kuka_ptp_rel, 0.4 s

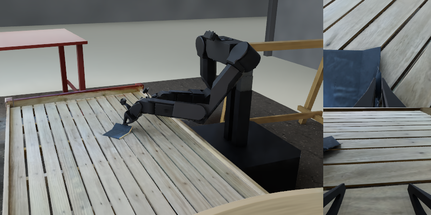R joints 5 5 -2 -104 -4 -1 33, 435 -247 51, 92 -5 -40, -5 -100 1, 99. L joints 41 2 -43 60 25 -11 -52, 560 -91 39, 45 -47 -76, -74 -67 -2, 9. Camera 1004 1679 794, -33 -88 -34, -94 35 0

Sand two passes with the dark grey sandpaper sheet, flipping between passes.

L: PTP_REL {A1 -0.09, A2 0.50, A3 -0.64, A4 -0.69, A5 -0.09, A6 -0.81, A7 0.48}
L: GRIP(0.0)
